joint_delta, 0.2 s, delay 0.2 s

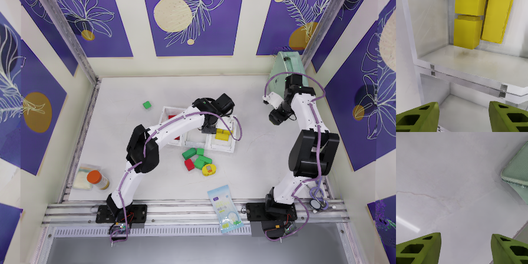R joints -9 99 84 -57 0 -50, 381 -372 135, 29 -5 -96, 63 -75 23, 40. L joints -52 127 119 -62 -18 48, 355 -64 125, 43 -5 -90, -90 9 -43, 40. Camera -164 -11 946, 50 0 -86, -1 -100 -1

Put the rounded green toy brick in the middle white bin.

L660293297466633486499
